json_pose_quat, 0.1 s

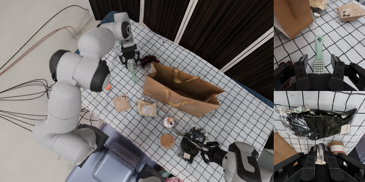R 345 -336 114, 3 60 -80, -100 4 0, 14. L 551 270 69, -43 -50 -75, -76 65 0, 51. Camera 187 -16 1079, 23 15 -96, 56 -83 0
{"right": {"position": [0.345, -0.336, 0.114], "rotation": [0.228, -0.658, 0.684, 0.217], "gripper": 0.014}, "left": {"position": [0.551, 0.270, 0.069], "rotation": [0.320, 0.391, -0.850, 0.147], "gripper": 0.051}}

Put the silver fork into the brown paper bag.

{"right": {"position": [0.351, -0.327, 0.149], "rotation": [0.226, -0.658, 0.684, 0.219], "gripper": 0.000}, "left": {"position": [0.573, 0.294, 0.060], "rotation": [0.357, 0.380, -0.837, 0.164], "gripper": 0.050}}
